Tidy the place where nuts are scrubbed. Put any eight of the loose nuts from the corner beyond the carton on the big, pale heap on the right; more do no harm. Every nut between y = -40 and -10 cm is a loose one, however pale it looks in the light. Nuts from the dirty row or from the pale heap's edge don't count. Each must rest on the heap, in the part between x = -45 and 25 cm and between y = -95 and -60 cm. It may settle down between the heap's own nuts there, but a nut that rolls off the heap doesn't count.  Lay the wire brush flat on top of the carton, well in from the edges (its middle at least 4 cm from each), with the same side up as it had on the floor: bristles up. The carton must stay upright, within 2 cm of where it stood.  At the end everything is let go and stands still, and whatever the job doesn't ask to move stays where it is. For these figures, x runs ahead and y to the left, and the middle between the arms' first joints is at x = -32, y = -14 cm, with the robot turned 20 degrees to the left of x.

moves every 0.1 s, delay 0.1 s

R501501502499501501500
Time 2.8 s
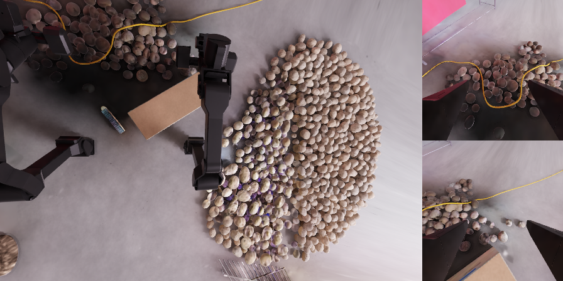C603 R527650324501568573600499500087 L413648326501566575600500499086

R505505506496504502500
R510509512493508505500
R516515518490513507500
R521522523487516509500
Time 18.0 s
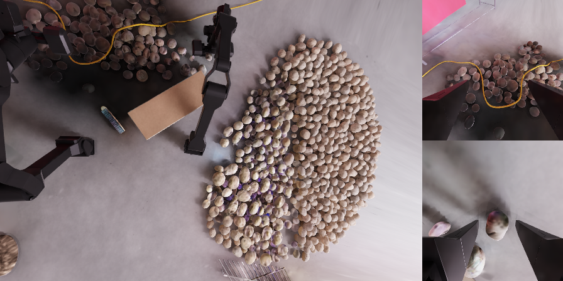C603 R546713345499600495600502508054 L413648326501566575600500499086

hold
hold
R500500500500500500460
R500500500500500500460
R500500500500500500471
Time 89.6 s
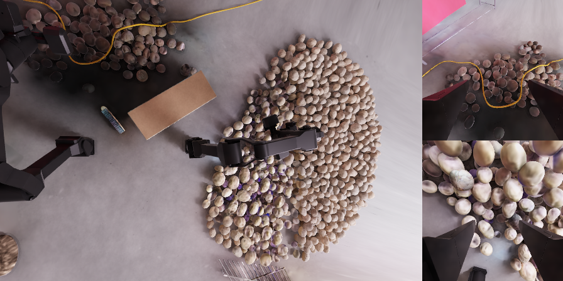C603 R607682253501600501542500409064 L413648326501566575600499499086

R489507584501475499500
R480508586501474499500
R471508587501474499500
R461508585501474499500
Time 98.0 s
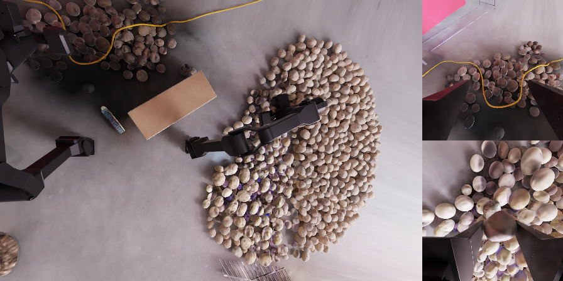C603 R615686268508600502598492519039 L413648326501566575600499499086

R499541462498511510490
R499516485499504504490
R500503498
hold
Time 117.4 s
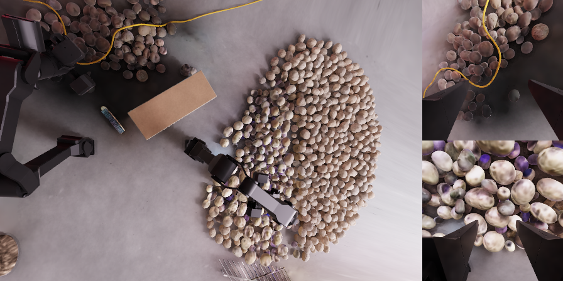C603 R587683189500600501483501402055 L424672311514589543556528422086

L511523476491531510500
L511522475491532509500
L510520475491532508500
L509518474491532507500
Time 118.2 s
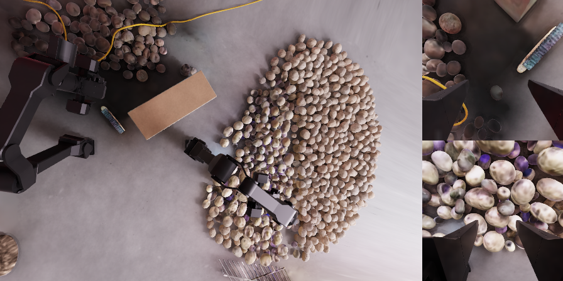C603 R587683189500600501482501402055 L431686291516598505470510405086

L504510477493526501500
L503509478493524500500
L502507480494522499500
L502506482495520499500
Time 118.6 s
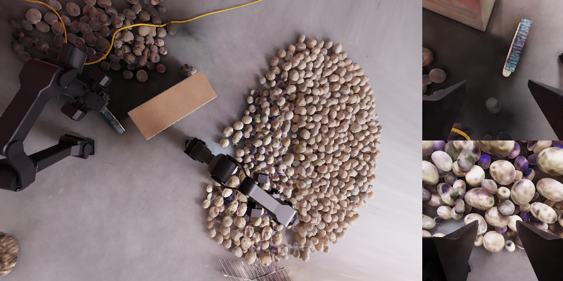C603 R587683189500600501482501402055 L433690283516598490438502421086

L502505484495518500500
L501504486496515499500
L500503489497511499500
L500502493498508499500
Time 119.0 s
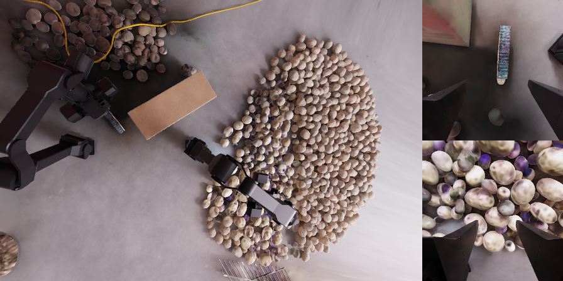C603 R587683189500600501482501402055 L434692277514597481422499438086

L501501496498505500500
L500501498
hold
hold
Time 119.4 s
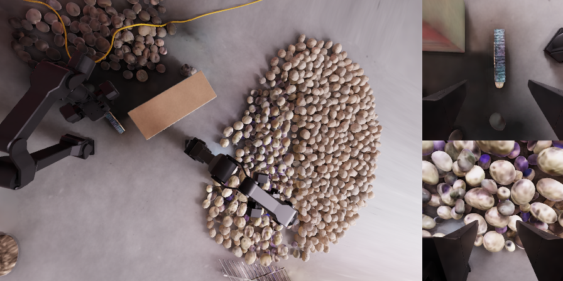C603 R587683189500600501482501402055 L434692275513597478419498442086

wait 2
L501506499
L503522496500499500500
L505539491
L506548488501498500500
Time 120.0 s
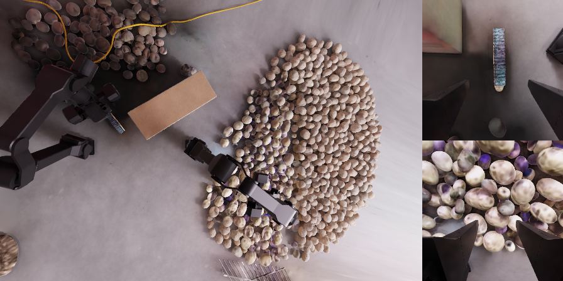C603 R587683189500600501482501402055 L434698274513597478419498442086

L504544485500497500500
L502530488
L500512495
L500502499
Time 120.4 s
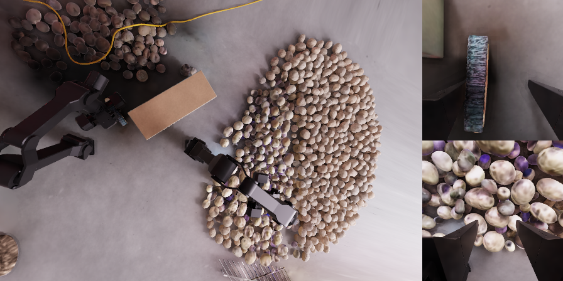C603 R587683189500600501482501402055 L436712269514597479421498439086

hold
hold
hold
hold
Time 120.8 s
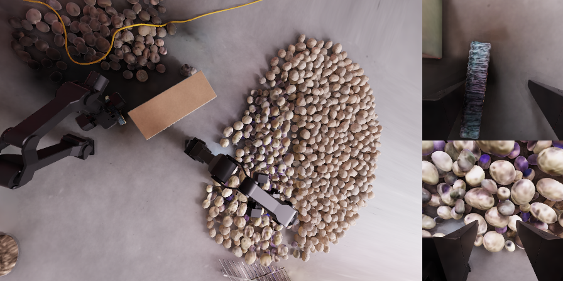C603 R587683189500600501482501402055 L435713269514597479421498439086

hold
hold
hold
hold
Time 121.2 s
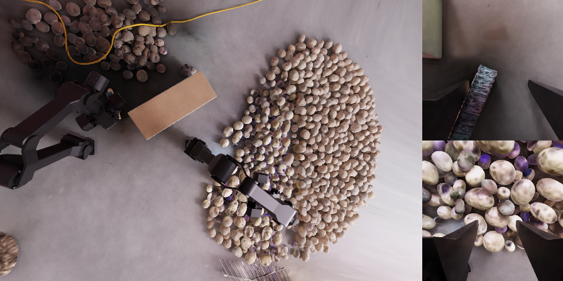C603 R587683189500600501482501402055 L435713269514597479421498439086

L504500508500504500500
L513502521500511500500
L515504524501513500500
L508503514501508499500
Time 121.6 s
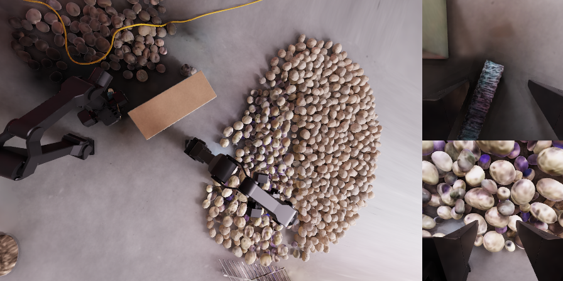C603 R587683189500600501482501402055 L438713274512597477415498447086

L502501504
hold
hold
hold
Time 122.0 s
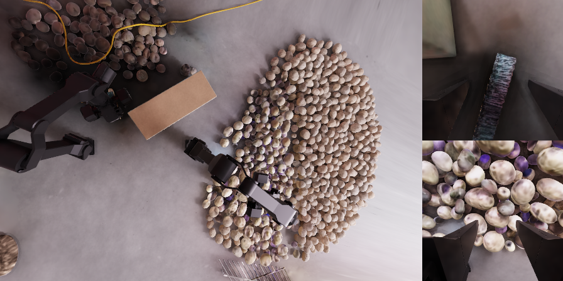C603 R587683189500600501482501402055 L440714276512597477413499451086

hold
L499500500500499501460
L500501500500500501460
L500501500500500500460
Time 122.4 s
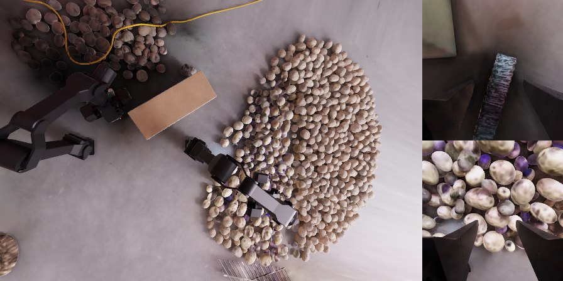C603 R587683189500600501482501402055 L440714276511597477413499451060

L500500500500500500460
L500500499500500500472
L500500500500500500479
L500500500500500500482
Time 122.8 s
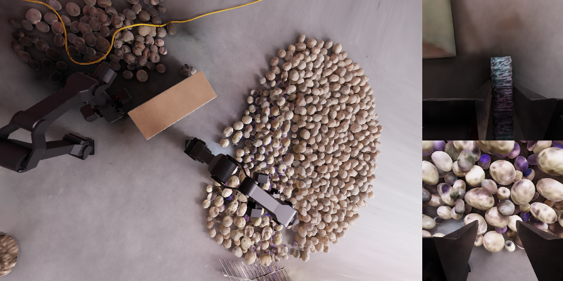C603 R587683189500600501482501402055 L440714276511597477413499450019

L500500500500500500482
L500500500500500500482
L500487500
L500475500500500501490
L502458499502500503490
L502448498504500505490
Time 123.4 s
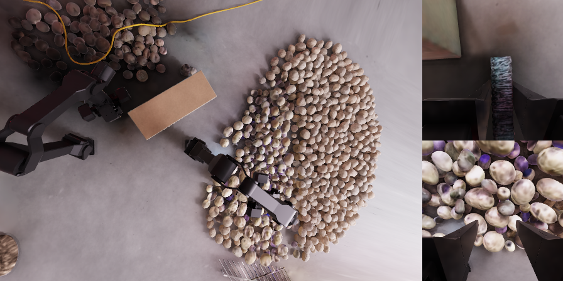C603 R587683189500600501482501402055 L440707276510597478413498451019

L505443498509500503490
L506443497511500502490
L509444498515501498490
L510446498517501496490
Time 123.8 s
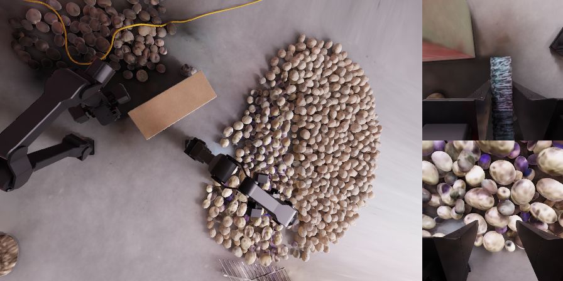C603 R587683189500600501482501402055 L442685275506599490413501451019

L511450497517502493490
L513452498517502491490
L512459499515502491490
L511463499512502492490
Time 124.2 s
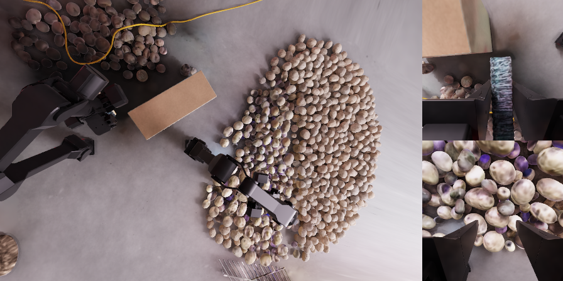C603 R587683189500600501482501402055 L447665275516598513412520456019

L506480500506501496490
L502493499
hold
hold
